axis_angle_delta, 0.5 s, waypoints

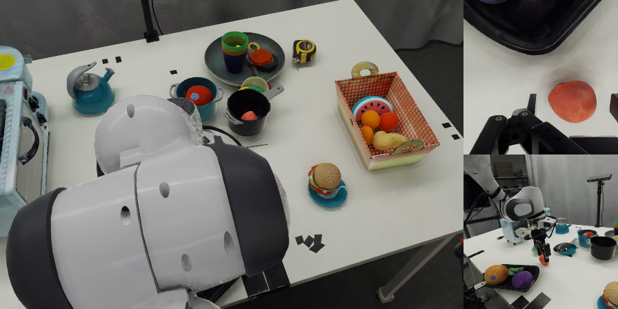R 520 -53 38, -1 -2 -100, 32 95 -3, 79. Camera 38 -3 926, 55 -16 -82, -28 -96 0

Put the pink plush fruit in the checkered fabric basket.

position: 0.3 0.0 -2.1; rotation: 0.98 -0.20 0.07 1.6; gripper: 7.9
